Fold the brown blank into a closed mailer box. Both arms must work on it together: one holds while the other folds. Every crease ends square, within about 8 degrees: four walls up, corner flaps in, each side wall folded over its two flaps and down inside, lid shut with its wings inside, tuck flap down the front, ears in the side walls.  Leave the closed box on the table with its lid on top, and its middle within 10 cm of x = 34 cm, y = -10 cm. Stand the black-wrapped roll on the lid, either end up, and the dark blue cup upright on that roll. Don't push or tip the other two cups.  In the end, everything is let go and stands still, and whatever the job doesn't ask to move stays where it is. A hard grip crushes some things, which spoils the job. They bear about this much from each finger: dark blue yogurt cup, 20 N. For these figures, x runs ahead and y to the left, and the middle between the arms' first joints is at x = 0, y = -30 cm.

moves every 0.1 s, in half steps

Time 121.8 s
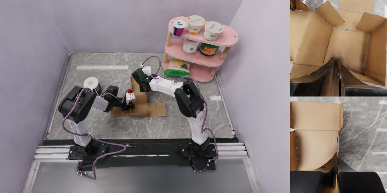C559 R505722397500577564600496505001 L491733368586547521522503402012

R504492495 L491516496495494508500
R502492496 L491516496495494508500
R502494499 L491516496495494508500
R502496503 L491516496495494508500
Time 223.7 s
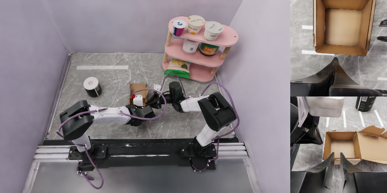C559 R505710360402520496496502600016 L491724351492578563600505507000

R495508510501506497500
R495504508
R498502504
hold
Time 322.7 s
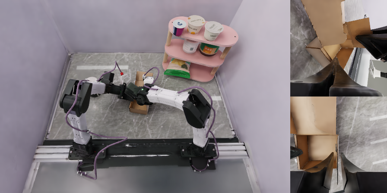C559 R507712369518575564598490485020 L489719376591541501536421451000

R505504504
R503502505
hold
hold
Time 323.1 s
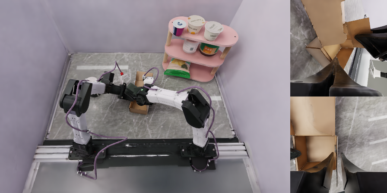C559 R508713369519574564598488484020 L489719376591541501536421451000

hold
R498494501 L497504499
R497490499
R494468502
R489446502 L497504499
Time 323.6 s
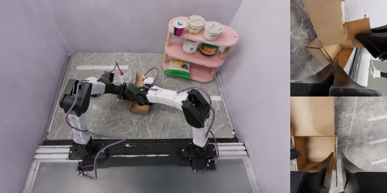C559 R508712370520574564598488484020 L489719376591541501536421451000

R488426503
R486420504
R494444499
R501466494
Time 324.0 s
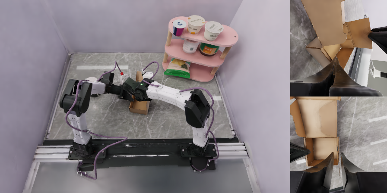C559 R506703371519574565598490483020 L489719376591541501536421451000

R503484493
R501486494499498503500
R510484494504498517500
R519484493506498527500
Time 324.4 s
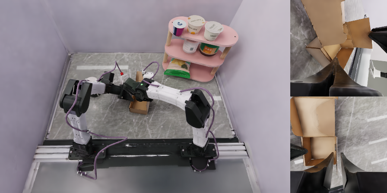C559 R508704370520574564598489483020 L489719376591541501536421451000

R528482492505498535500
R509470499505498535500
R497470507505496535500 L497504499
R490482504505494530500
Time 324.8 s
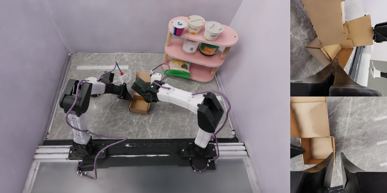C559 R513701369513573567598500481020 L489719376591541501536421451000

R497494495501492528500
R502488496501494528500
R497480499503494531500
R494480499504494528500 L497504499
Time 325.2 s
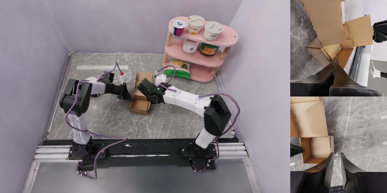C559 R516702368507574567598508481020 L489719376591541501536421451000

R490484499502492522500
R484486501501492516500 L497504499
R481488500500492512500 L497504499
R484490501500492512500
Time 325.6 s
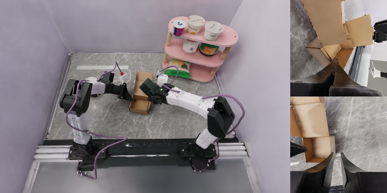C559 R516701368504573568597513481020 L489719376591541501536421451000

R486490500499492510500 L497504499
R487490499499492510500 L497504499
R489490498500494507500 L497504499
R493490500500496507500 L497504499
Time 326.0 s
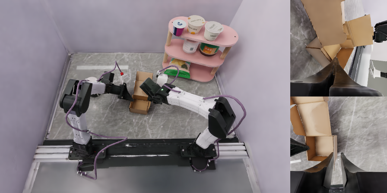C559 R515701368500573568597516483020 L489719376591541501536421451000

R496494500
L497504499
hold
hold
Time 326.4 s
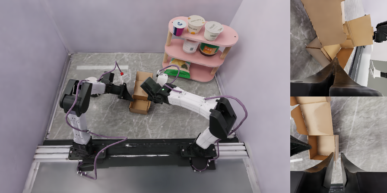C559 R514700368498573568597517484020 L489719376591541501536421451000

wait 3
L497504499
L497504499
R519512497501500502494
R537522495502500506494
R529538498502500506500 L497504499
R505542504503498508500 L497504499
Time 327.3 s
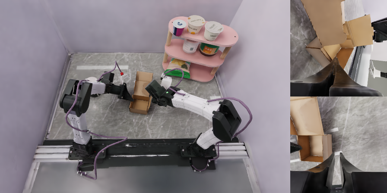C559 R521705367499574567597517482015 L489719376591541501536421451000

R477538512505496508500 L497504499
R473540510504496507500
R470530509 L497504499
R467520507 L497504499
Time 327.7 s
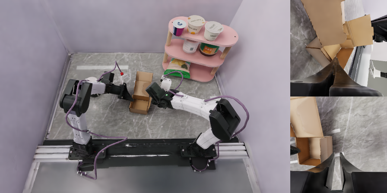C559 R520710368497573568597519483015 L489719376591541501536421451000

R453508509 L497504499
R442504509
R437500512502498506511
R438496514503500508511 L497504499
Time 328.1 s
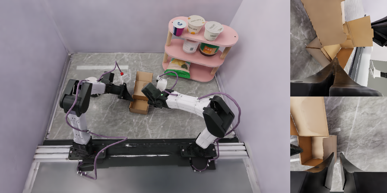C559 R514712369496574567597519485020 L489719376591541501536421451000

R450508511503502508525 L497504499
R452518510504502510517 L497504499
R456530509503502505522 L497504499
R459536510504500502511
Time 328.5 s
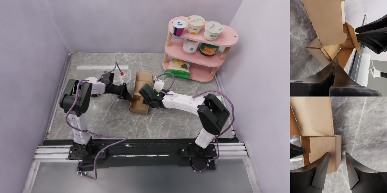C559 R510715369495574567597520485047 L489719376591541501536421451000

R467528507504500500508
R474526507503502498500
R478522507505502497500 L497504499
R482524509504504495500 L497504499
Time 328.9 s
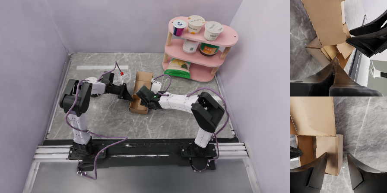C559 R508720369496575566597518485051 L489719376591541501536421451000

R484520508505502497500
R485516507505502497500 L497504499
R485510507506502498500
R489514505507502496500
